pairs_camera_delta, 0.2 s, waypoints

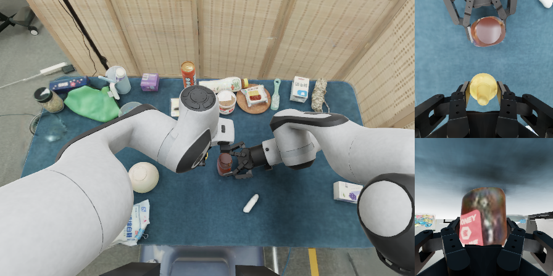R 68 103 839, -90 30 32, 17 91 -38, 58. L -19 50 733, -1 39 92, 0 92 -39, 38. Camera 864, 0 -39 -92

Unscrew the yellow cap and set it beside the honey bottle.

R: position x=+0 y=-1 z=+0 rotation rx=-0.1 ry=+0.2 rz=+0.0 grip=-40 | L: position x=-22 y=+32 z=+76 rotation rx=+0.5 ry=+0.4 rz=-0.2 grip=-38
